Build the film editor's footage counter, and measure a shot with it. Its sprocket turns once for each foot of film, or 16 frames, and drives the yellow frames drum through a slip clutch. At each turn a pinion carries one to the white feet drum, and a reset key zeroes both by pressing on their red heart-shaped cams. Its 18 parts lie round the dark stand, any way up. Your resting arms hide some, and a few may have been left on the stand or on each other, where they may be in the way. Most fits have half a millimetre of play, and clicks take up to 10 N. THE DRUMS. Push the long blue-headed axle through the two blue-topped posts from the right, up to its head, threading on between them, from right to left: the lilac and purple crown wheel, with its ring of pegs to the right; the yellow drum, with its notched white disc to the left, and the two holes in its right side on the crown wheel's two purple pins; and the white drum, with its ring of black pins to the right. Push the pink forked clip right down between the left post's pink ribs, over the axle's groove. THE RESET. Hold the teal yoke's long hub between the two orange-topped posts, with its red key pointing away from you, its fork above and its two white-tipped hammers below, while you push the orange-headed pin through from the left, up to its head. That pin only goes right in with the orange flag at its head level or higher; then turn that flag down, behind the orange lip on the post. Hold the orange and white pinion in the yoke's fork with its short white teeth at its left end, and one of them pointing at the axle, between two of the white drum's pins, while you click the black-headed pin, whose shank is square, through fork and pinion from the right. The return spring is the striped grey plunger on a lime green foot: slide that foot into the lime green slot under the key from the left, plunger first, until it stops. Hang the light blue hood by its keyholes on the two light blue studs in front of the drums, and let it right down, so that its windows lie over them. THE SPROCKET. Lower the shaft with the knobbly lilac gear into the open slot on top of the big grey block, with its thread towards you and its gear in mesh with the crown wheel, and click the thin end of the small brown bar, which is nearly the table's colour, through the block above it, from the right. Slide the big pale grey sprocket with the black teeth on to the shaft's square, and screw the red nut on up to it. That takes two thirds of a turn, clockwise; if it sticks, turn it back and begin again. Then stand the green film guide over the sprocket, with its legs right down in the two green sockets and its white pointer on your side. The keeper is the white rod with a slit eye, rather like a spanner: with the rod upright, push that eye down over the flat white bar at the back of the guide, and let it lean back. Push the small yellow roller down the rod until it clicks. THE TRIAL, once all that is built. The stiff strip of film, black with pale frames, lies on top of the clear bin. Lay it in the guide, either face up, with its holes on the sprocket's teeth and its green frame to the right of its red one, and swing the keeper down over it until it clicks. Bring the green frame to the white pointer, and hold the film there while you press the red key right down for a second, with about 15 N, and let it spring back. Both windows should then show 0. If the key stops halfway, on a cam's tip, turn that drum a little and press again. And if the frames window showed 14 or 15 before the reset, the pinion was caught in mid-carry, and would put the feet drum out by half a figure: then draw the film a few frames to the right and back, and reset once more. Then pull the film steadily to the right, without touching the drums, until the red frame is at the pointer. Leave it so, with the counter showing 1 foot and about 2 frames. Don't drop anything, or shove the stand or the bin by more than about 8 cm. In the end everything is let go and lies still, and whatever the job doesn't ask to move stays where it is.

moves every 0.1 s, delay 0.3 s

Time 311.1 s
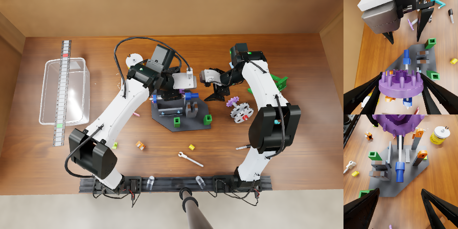C573 R535687339436576497496500600084 L510678339548584525508524403072

hold
hold
hold
hold
R493506501501500500460
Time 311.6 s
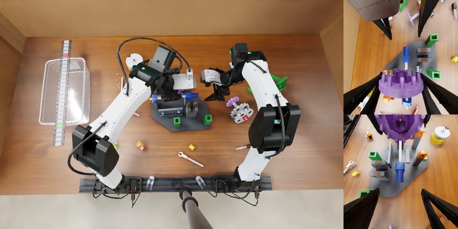C573 R535687339435576497495500600084 L509681339546586524508523403072

R486513502501500500460
R483519499500500500479
R481523491496500500500
R485521489494501499500
R489518491494502499500
R491517492495502499500
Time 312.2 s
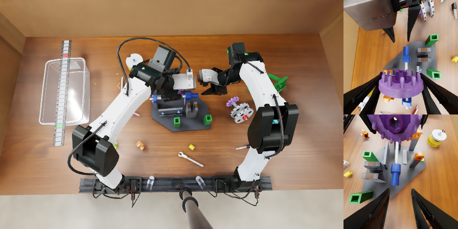C573 R532690341435576500494495600043 L509681339546586524508523403072

R491517491495501499500
R492516491495501499500
R492516490495501499500
R493515490496501499500
R493515489495500499500
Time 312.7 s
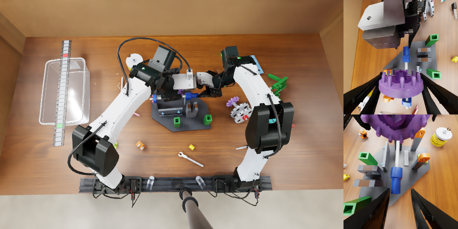C573 R529693341435576499494497600043 L509681339546586524508523403072

R494512490496500499500
R496510492496501499500
R497510493496501499500
R497509493497501499500
R497509493497501499500
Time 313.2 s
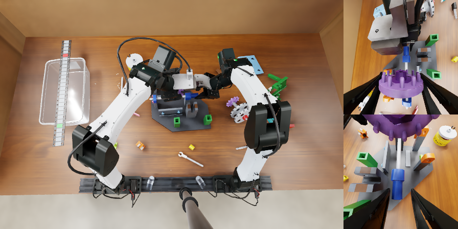C573 R527696340435576497494498600043 L509681339546586524508523403072

R497508492497501499500
R498505494
R499502497
hold
hold
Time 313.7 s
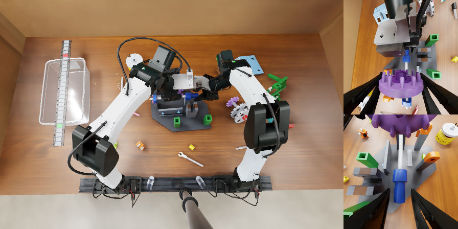C573 R526698338435576496495501600043 L509681339546586524508523403072

R501499500501500500460
R501499500501499500460
R501499500500500500481
R501498500500500500481
R501498500500500500481
